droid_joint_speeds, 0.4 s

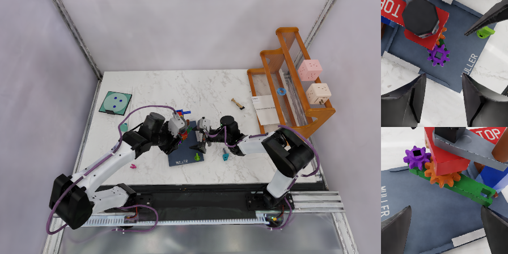R joints 35 99 37 42 -42 -23, 274 21 85, 18 95 -25, 98 -15 13, 85. L joints -35 66 47 -29 14 15, 228 107 134, 40 -57 -72, -82 -58 0, 44. Camera -167 28 953, 50 0 -87, -1 -100 -1

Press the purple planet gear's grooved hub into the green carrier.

[0.00, 0.01, 0.01, 0.00, 0.00, 0.00, 0.01, 0.00, 0.00, 0.00, 0.00, 0.00, 0.00, 0.48]
